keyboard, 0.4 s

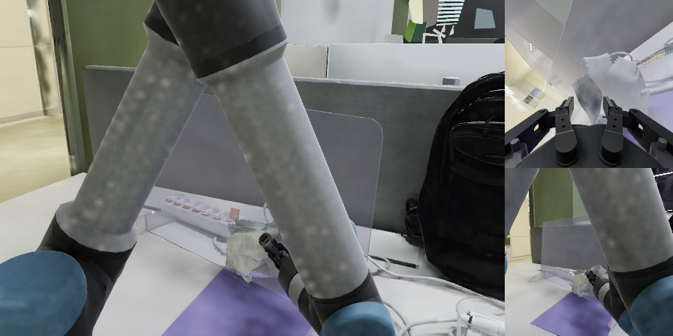R 43 431 805, -33 4 94, 61 77 18, 46. Camera 555, 0 31 95, 100 0 0

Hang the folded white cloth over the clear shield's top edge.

-
